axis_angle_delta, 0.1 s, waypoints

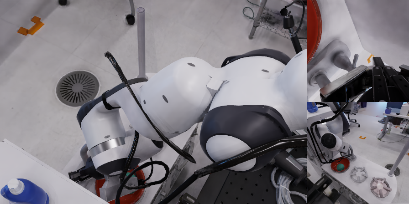R 673 218 94, 53 50 -69, 21 71 67, 0. Camera 296 347 1088, 28 -42 -86, -83 -56 0

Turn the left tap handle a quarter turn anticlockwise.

position: 0.0 -0.1 0.1; rotation: 0.53 -0.40 -0.75 0.5
